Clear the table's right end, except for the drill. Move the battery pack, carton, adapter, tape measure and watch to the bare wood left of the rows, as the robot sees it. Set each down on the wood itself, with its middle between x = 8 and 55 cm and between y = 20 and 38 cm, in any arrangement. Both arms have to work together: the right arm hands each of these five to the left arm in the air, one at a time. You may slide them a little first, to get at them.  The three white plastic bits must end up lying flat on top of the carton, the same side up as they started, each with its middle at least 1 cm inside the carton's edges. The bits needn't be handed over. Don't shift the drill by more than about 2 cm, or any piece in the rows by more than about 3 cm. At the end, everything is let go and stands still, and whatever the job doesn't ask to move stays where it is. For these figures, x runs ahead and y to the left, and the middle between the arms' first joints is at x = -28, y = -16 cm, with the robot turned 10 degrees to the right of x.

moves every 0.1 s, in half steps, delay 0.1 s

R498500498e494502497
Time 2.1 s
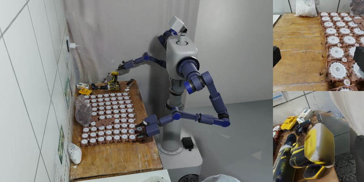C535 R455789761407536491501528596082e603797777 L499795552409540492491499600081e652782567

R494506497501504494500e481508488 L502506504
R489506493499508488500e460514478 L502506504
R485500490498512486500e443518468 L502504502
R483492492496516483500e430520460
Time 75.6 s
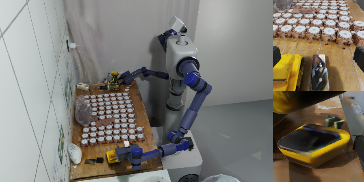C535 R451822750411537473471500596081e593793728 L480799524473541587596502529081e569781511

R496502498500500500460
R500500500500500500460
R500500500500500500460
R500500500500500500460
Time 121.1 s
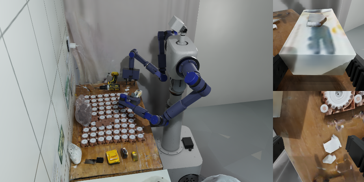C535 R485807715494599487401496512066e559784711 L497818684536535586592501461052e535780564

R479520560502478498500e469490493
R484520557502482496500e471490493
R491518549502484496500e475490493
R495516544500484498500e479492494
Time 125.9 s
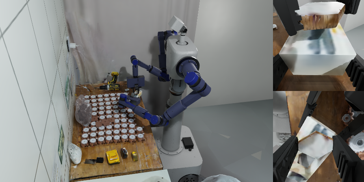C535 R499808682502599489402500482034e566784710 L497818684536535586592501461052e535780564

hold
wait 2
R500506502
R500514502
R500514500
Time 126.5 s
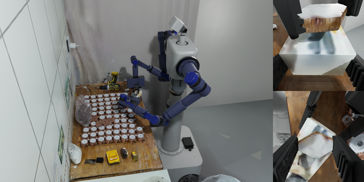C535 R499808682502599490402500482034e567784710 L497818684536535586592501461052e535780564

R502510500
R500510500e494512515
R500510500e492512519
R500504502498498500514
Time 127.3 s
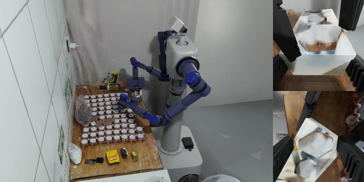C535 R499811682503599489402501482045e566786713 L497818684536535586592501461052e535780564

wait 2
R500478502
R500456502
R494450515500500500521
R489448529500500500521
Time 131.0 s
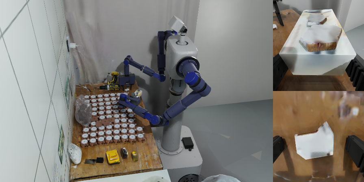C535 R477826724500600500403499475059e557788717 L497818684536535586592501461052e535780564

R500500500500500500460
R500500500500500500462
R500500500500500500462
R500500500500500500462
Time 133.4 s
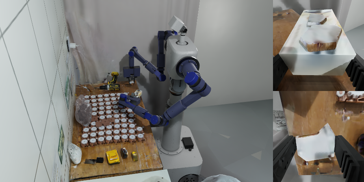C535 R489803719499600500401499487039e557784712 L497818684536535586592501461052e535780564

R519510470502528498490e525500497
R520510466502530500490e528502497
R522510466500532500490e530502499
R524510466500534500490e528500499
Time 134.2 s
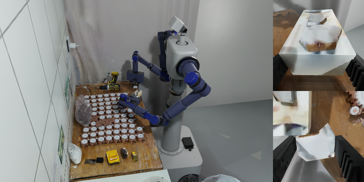C535 R498807705500600501407500536039e568785711 L497818684536535586592501461052e535780564

R519506474498524500490e522498498
R516504480498518500490e518498500
R512502485500514500490e512500499
R507500491500508500490e508500499
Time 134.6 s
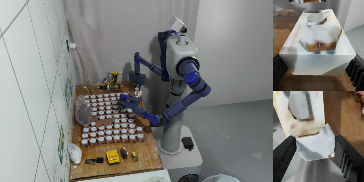C535 R502808700500600500414500551039e572784710 L497818684536535586592501461052e535780564

R502500496e504500500
hold
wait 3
R500506500
R500512502500498500490
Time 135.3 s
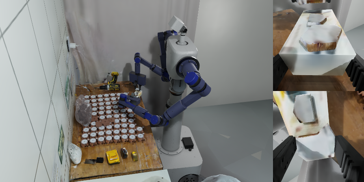C535 R502808699500600500415500553039e573784710 L497818684536535586592501461052e535780564

R500512502
R500512500
R502510500
R502510500
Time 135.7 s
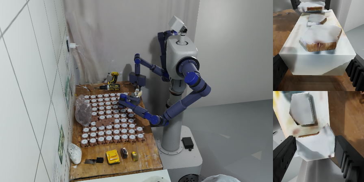C535 R502810699500600500415500552039e574785711 L497818684536535586592501461052e535780564

R500506500500500500514
R500500500500500500512
R500500500500500500509
hold
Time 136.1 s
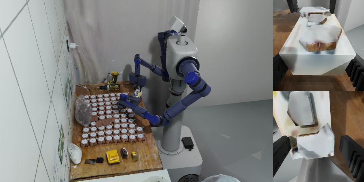C535 R502811699500600500415500552051e574785711 L497818684536535586592501461052e535780564

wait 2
R500478500
R500456500
R491464507
R484484516
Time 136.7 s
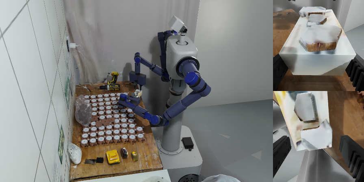C535 R502807699501600500414501552051e572784710 L497818684536535586592501461052e535780564

R482488520
R482488520
R484490518
R486492517
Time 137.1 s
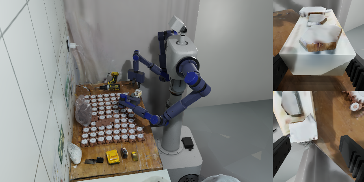C535 R499804703501600500415500552051e567784710 L497818684536535586592501461052e535780564

R488492515
R489492513e491492489
R489492511e493490487
R491494507
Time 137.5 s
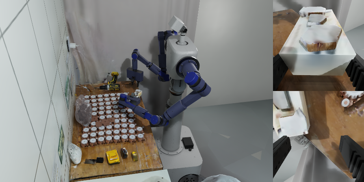C535 R496802706501600500414501552051e563783709 L497818684536535586592501461052e535780564

R484476518500500500515
R477456528500500500515
R484470516500500502506
R493492505e497490488
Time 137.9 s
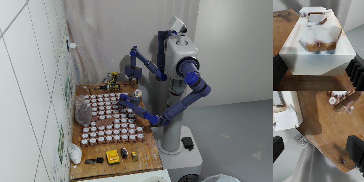C535 R493797710500600500414500552066e557782708 L497818684536535586592501461052e535780564

Re505492489
hold
hold
hold
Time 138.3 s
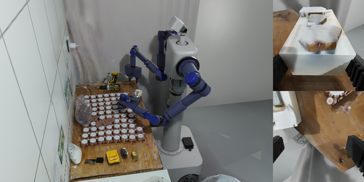C535 R492796710500600500414500552066e557781707 L497818684536535586592501461052e535780563

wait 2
L504480480
L510458461
L511454453
L513454455
L513454455
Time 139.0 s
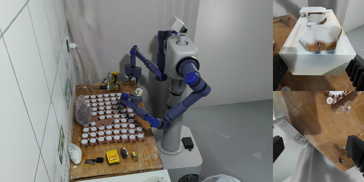C535 R492796710500600500414500552066e557781707 L499809677536534587592501461052e536780554

L511452453
L511454453
L511452455
L507472473
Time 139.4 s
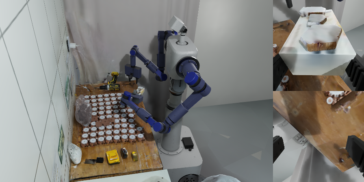C535 R492796710500600500414500552066e557781707 L502798667536534587592501461052e538779545

L501496492
hold
hold
L494504485500498500490e507502491
L476512441502492496490e526508469
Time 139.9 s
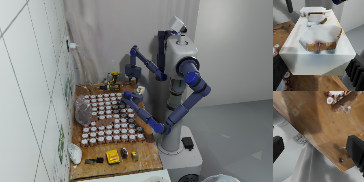C535 R492796710500600500414500552066e557781707 L502796664536534587592501461052e540779540

L459524381503484494490e553514441
L453536326503478492490e577514418
L460540280503474490490e597508402
L478538244501470492490e615496392
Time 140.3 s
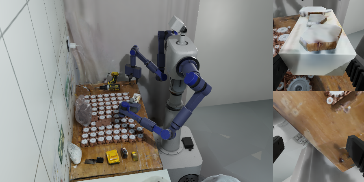C535 R492796710500600500414500552066e557781707 L494801635526531591596498473052e552780528

L502528223498470496490e627484391
L529514219498470500490e630470398
L547496238496474502490e623458409
L562482265494478503490e609450423
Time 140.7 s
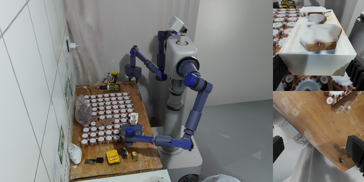C535 R492796710500600500414500552066e557781707 L496805577506531595600497494052e576777506

L561470308493482505490e591450440
L552468357493488505490e567458457
L533480419496494504490e537472476
L511492469e515490492
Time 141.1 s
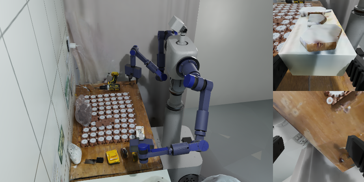C535 R492796710500600500414500552066e557781707 L507799540494535593600501506052e594768495

L503500494
hold
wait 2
L505512494e504498498
L518546482502498500490e511490493
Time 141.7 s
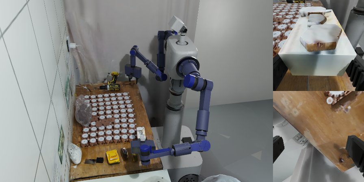C535 R492796710500600500414500552066e557781707 L508799538494535593600502506052e596766493

L536582466502496498490e519482488
L549598453500494498490e522478486
L550590451498492498490e521478488
L536560466498494498490e515486492
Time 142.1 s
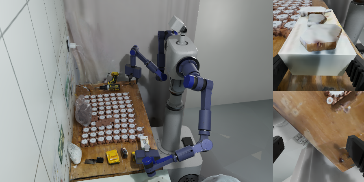C535 R492796710500600500414500552066e557781707 L516815531491534593600502509052e598763492

L516522486e506494497
L504504496
hold
hold
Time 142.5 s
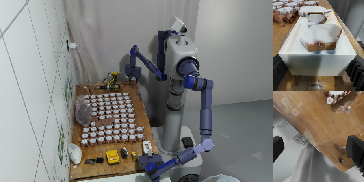C535 R492796710500600500414500552066e557781707 L519821528490535593599501511052e600762491

hold
L500502500
L500506500
L500504500
L500504500
L500506500
L500504500
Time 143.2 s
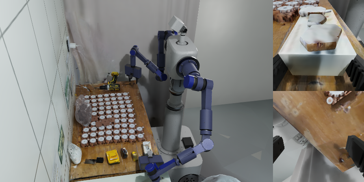C535 R492796710500600500414500552066e557781707 L519822527489535593599501511051e600762491

L500504500
L500506500
L500506502
L500506502
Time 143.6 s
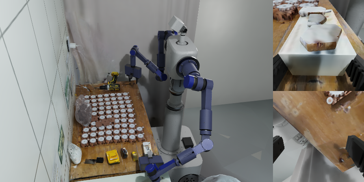C535 R492796710500600500414500552066e557781707 L519823527489535593599501511051e599762491

L500506500
hold
L498504500
L498506500
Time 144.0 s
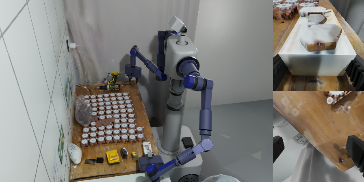C535 R492796710500600500414500552066e557781707 L519823527489535593599501511051e599763491

L500506500
L500500500
hold
hold
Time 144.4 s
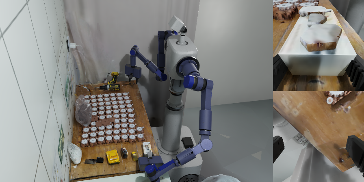C535 R492796710500600500414500552066e557781707 L519823527489534593599501511051e599763492

hold
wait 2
L500500500500500500520
L500500500500500500520
L500500500500500500515
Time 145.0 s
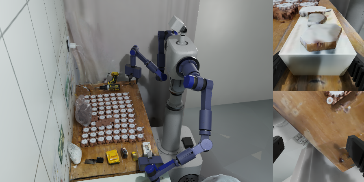C535 R492796710500600500414500552066e557781707 L519824527489535593599501511062e599763491

hold
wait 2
L500464500
L500426500
L500414498500500500513
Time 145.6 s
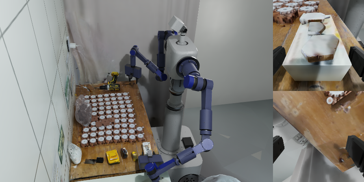C535 R492796710500600500414500552066e557781707 L519819528490535593599501510070e600761490

L502416498500500500513
L502450498500500500506
L500490498
hold
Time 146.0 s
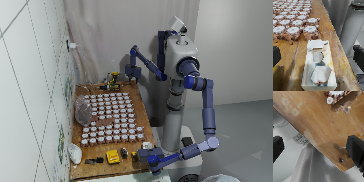C535 R492796710500600500414500552066e557781707 L519805527489535593599502511081e605754486

hold
hold
hold
hold
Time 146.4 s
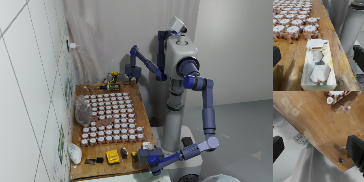C535 R492796710500600500414500552066e557781707 L519805527489535593599501511081e605755486

hold
hold
hold
hold
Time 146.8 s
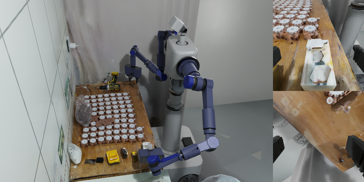C535 R492796710500600500414500552066e557781707 L519805527489535593599501511081e605755486

hold
hold
hold
hold
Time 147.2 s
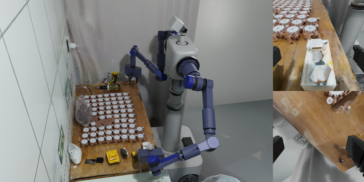C535 R492796710500600500414500552066e557781707 L519805527489535593599501511081e605755486

done
